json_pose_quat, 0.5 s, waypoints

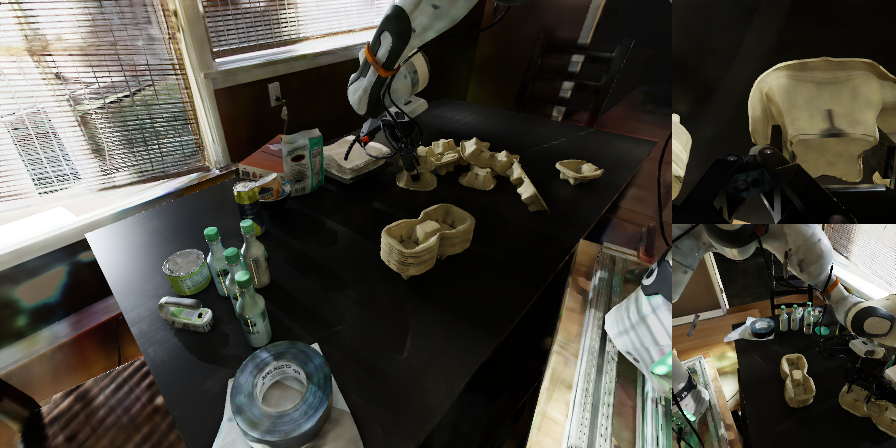R 525 -285 110, -35 -16 -92, 41 -91 0, 62. Camera 199 506 540, 50 -64 -58, -80 -59 -4
{"arm": {"position": [0.525, -0.285, 0.110], "rotation": [0.042, 0.959, 0.206, -0.192], "gripper": 0.062}}

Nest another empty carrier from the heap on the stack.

{"arm": {"position": [0.527, -0.287, 0.109], "rotation": [0.043, 0.959, 0.204, -0.193], "gripper": 0.022}}
